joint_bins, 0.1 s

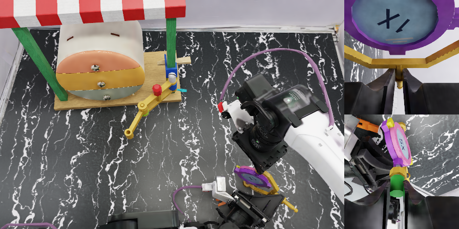R joints 29 88 81 -82 -2 -11, 208 -193 169, 1 3 -100, 64 -77 -1, 19. L joints -83 139 66 72 -42 -90, 153 -247 75, 77 -64 0, 0 0 100, 11. Camera -7 10 853, 44 1 -90, 3 -100 0

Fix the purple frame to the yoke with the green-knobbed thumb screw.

125 128 128 128 128 146 0 128 128 128 128 128 128 0
